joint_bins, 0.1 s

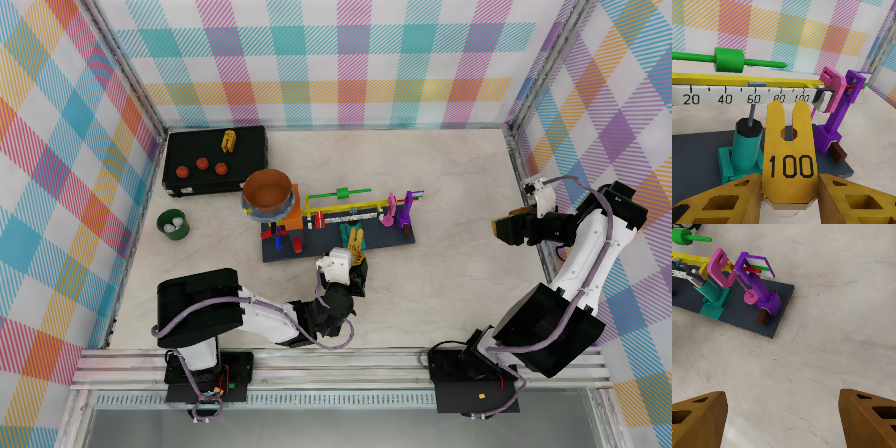R joints -41 77 74 -82 -50 -64, 256 -355 241, 54 54 -64, 51 -82 -26, 57. L joints -77 99 33 53 -58 -25, 224 -30 144, 94 -31 -13, -27 -93 24, 27. Camera -163 1 960, 50 1 -87, -1 -100 -1

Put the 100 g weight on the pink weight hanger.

128 128 128 128 128 128 158 127 136 132 128 127 127 0
